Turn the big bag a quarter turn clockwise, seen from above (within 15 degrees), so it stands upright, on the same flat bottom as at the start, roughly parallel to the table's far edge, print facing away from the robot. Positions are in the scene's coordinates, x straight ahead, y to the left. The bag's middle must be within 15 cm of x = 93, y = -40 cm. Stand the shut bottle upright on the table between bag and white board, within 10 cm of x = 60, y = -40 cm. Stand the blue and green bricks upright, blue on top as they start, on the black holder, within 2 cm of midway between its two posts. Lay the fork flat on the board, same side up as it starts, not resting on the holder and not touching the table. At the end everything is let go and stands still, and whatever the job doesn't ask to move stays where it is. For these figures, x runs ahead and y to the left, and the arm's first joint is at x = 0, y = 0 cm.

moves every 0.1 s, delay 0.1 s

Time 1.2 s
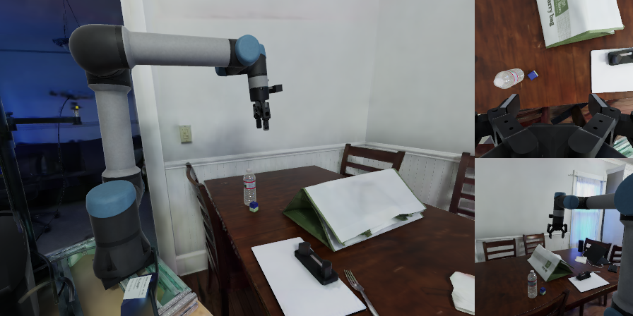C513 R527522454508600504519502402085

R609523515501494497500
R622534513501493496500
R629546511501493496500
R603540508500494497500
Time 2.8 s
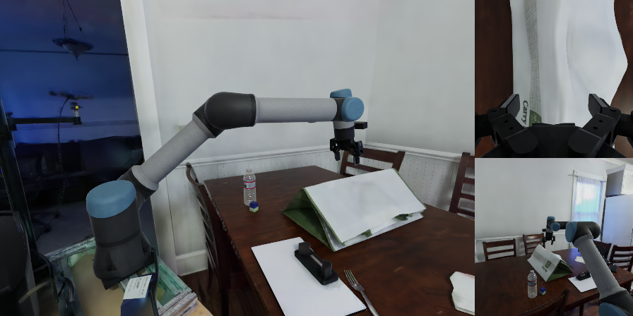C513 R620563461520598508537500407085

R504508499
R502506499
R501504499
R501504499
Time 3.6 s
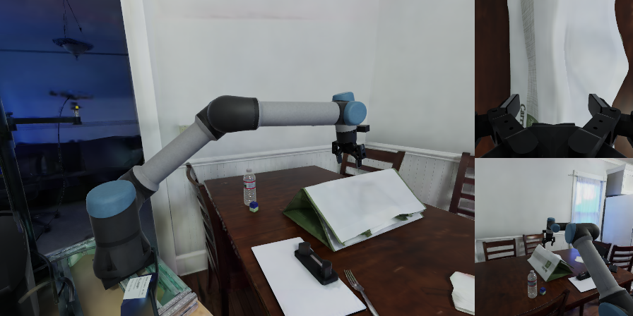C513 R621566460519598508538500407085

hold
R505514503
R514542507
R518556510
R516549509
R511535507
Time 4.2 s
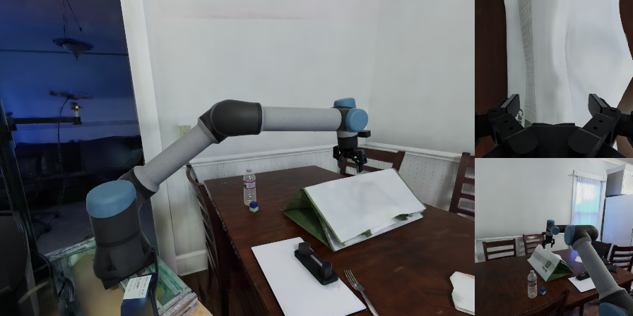C513 R623572461519598508538500407085

R506519505
R503509503
R502503502
R501501502
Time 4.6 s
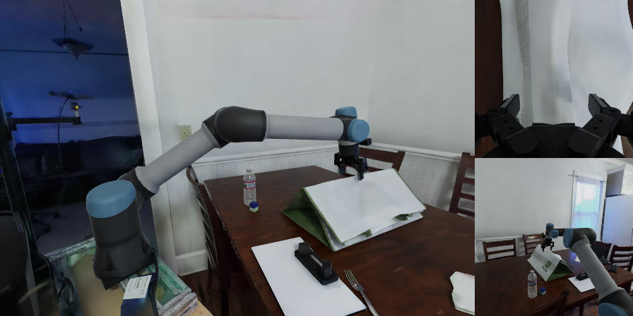C513 R626580462519598508538500407085

R501499502
hold
hold
hold
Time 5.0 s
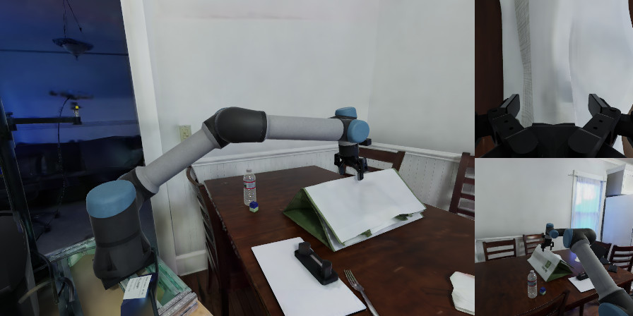C513 R626581463519598508538500407085

hold
hold
hold
R499500499500500500460
R499500500500500500460
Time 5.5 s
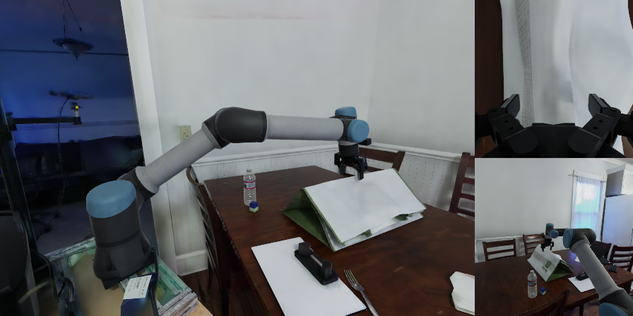C513 R626580463519598508538500407085

R499500499500500500460
hold
R500499500500500500460
R501498500500500500460
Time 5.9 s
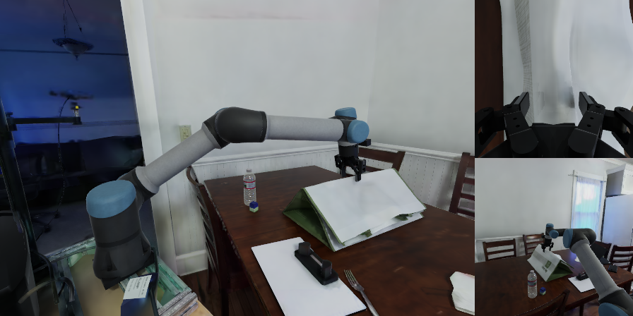C513 R626581463519598508538500407062

R501497500500500500460
R501497500500500500460
R500498500500500500461
R500499500500500500472
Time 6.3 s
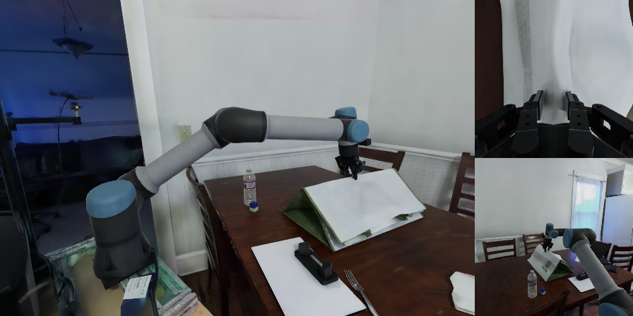C513 R626581463519598508538500407028

R500500500500500500486
R500500500500500500492
R500494500500500500492
R500488500500500500492
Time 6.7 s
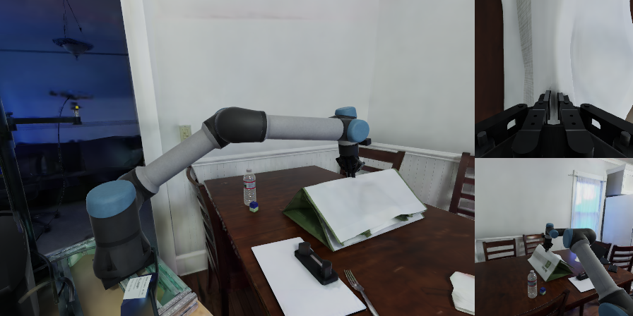C513 R626580463519598508538500407008

R500483500
R500479500
R500475500
R500479500
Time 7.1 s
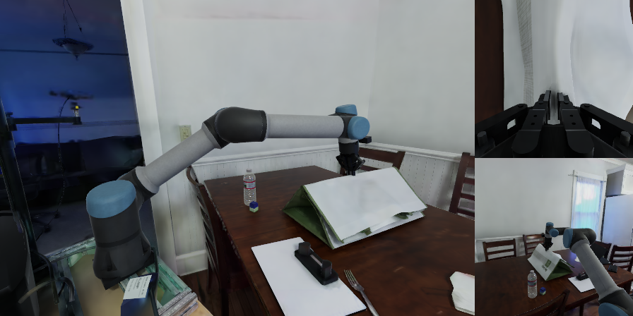C513 R626578463519598508538500407008

R500484500
R500490500
R500493500
R500496500
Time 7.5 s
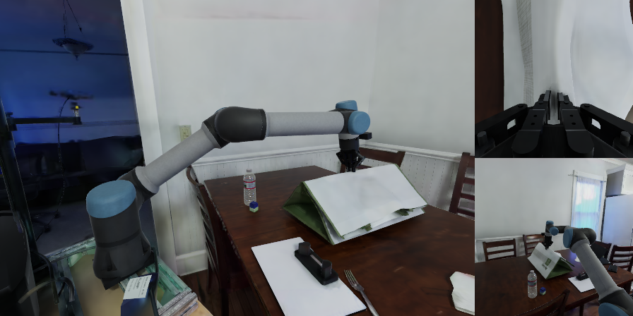C513 R626574463519598508538500407008

R500498500
hold
hold
hold
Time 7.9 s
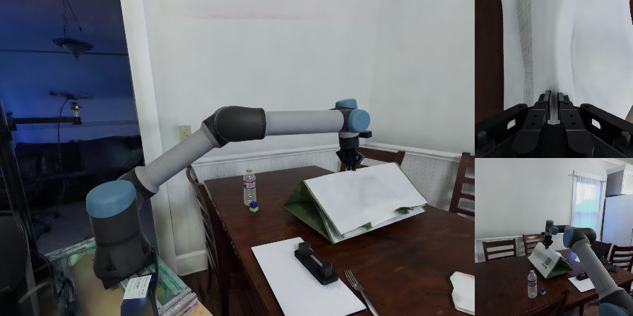C513 R626573463519598508538500407008

R500502500
R500502500
R500502500
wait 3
R500501500500505500492
R499501500501509500492
R499501501501516500492
R498500502502522499492
R497498502502527499492
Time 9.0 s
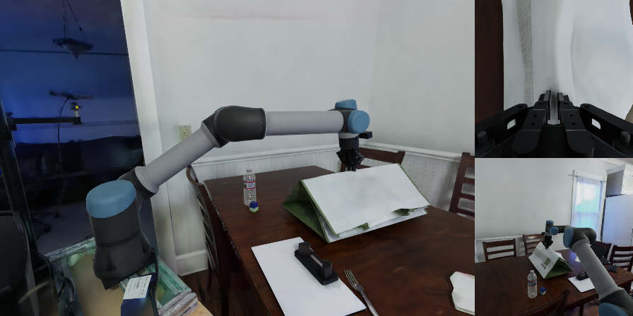C513 R626573463519598507533500406008

R497497503502529499492
R496496503502531499492
R496496503502532499492
R496495503502532498492
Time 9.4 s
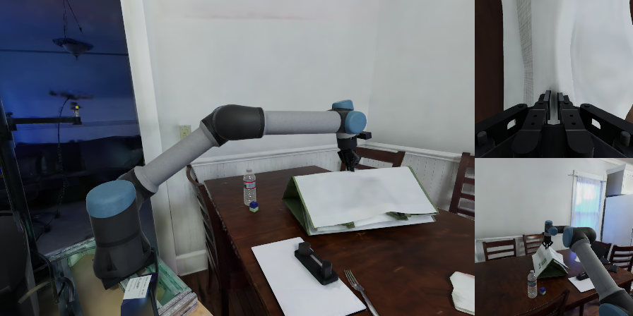C513 R625573463521598504508502400008

R496495503502532498492
R496496503502532498492
R496496503502532498492
R496496503502532498492
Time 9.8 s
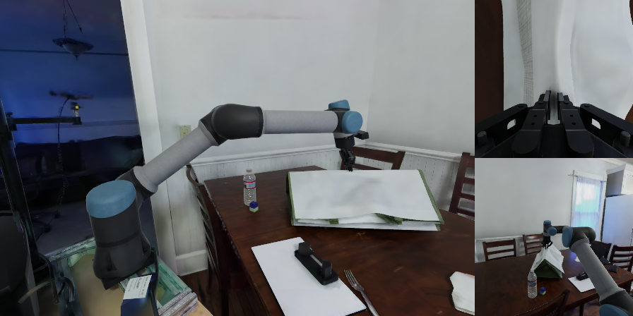C513 R624573464523597499481504402008

R496497503502532499492
R496497503502532499492
R497498503503532499492
R497500503503532499492
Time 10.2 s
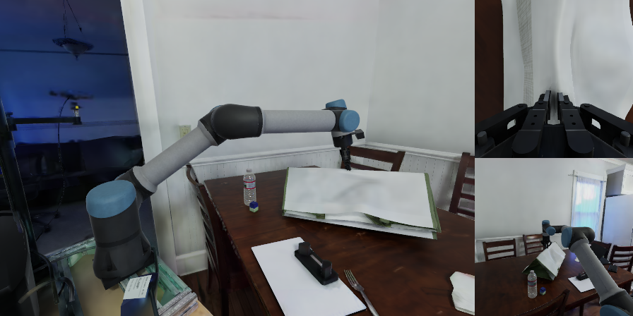C513 R623572464523597495456506411008

R497502503502532499492
R497503503502532499492
R497504503502532499492
R497505503502532499492
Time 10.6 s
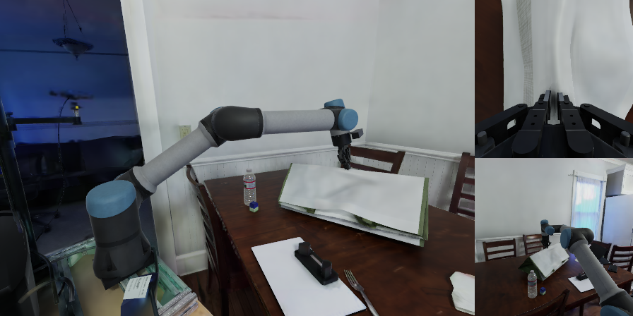C513 R622571464523597491434508426008

R497506503502532499492
R497507503502528500492
R498507503502524500492
R498507503501520500492
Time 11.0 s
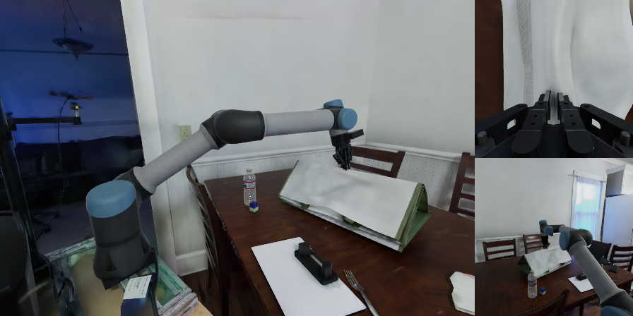C513 R622572465521597487418510443008

R499507503501517500492
R499507502501513500492
R500508502500509500492
R500508502500506500492
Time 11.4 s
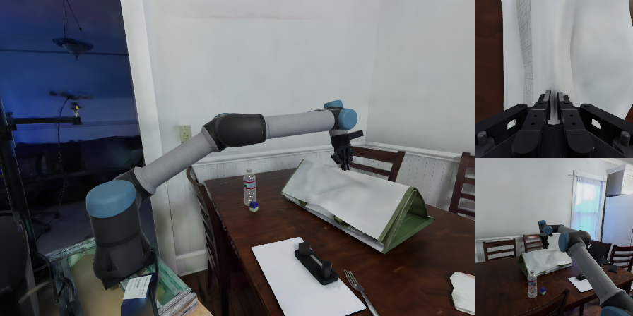C513 R622573465519597485410511459008

R500508502500504501492
R500508502500504501492
R500507502500503501492
R500507502500503501492
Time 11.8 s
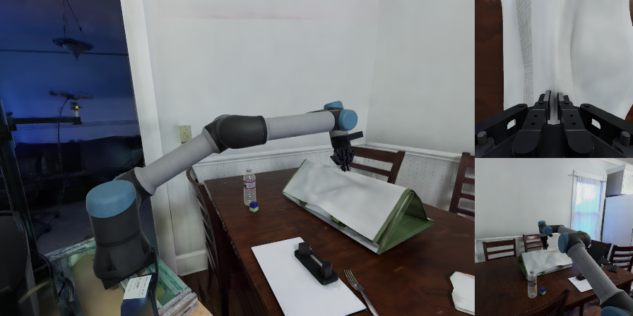C513 R622574466518597485408511463008

R500507501500503500492
R500507501
R500506501
R500505501
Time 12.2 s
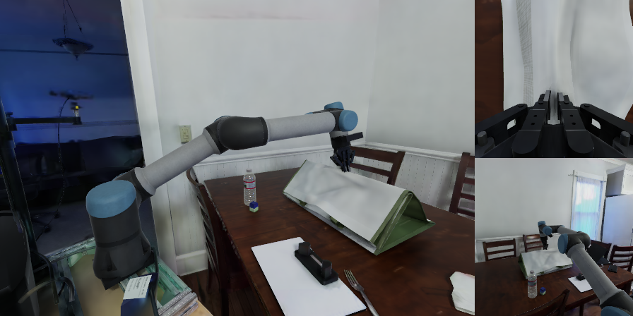C513 R622574466518597484407512465008

R500504501
R500504501
R500504501
R500503501
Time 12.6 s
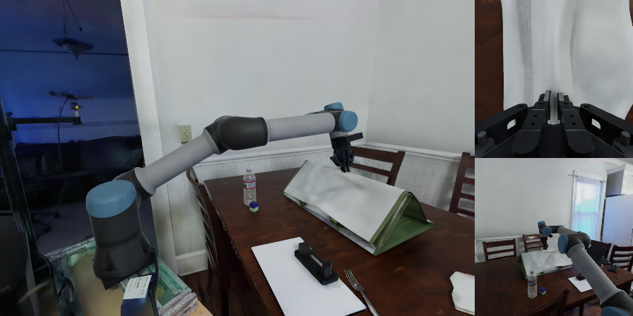C513 R622575466518597484407512466008

hold
hold
hold
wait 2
R500500499500500500540
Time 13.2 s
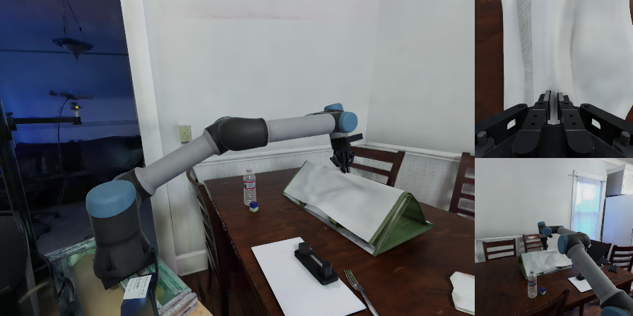C513 R622576466518597484407511466008

R500500499500500500540
R500500500500500500540
R500500500500500500540
R500500500500500500540
